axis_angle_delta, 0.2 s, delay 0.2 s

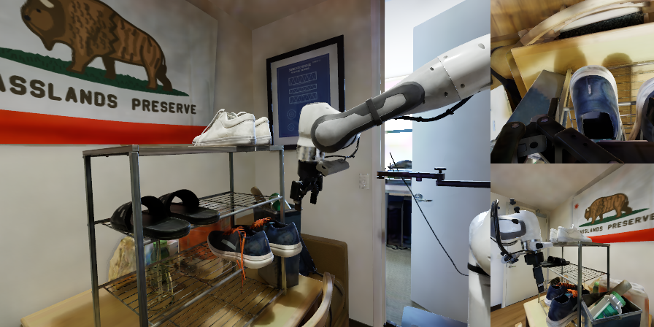R 461 -70 414, 15 -13 -98, 22 97 -9, 88. Camera 141 700 608, 60 -80 -5, -80 -60 -3

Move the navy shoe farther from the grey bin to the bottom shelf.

position: 3.7 5.2 -0.9; rotation: 0.08 -0.99 0.14 8.3
